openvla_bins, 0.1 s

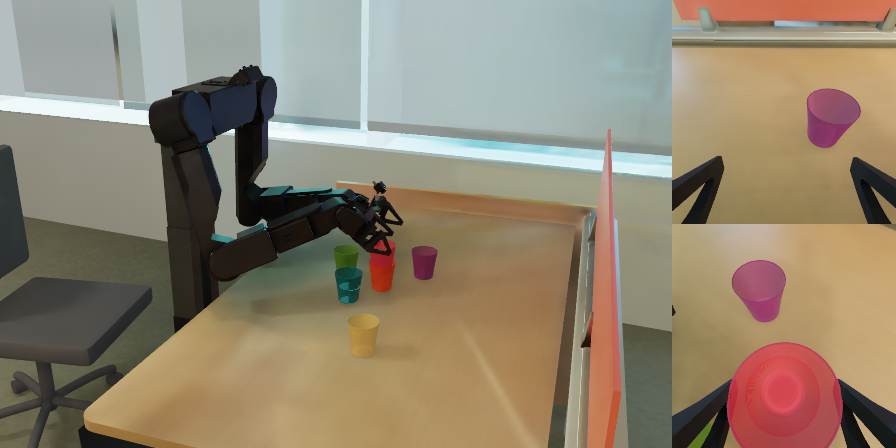R 124 61 1900, 69 56 45, 33 31 -89, 73. L 172 9 2075, 86 47 -19, -36 30 -88, 99. Camera 836, 0 -94 -34

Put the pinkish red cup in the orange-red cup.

128 132 130 129 128 128 160 128 128 128 128 128 128 253
